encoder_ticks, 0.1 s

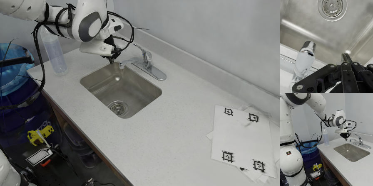R joints 10 6 6 -125 -1 146 -9, 588 157 130, 24 6 -97, -42 91 -5, 0. Camera 97 -469 690, 53 48 -70, 68 -74 0
2156,2112,2111,623,2031,3710,1945,0

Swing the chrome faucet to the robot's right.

2126,2151,2097,679,2033,3689,1863,0
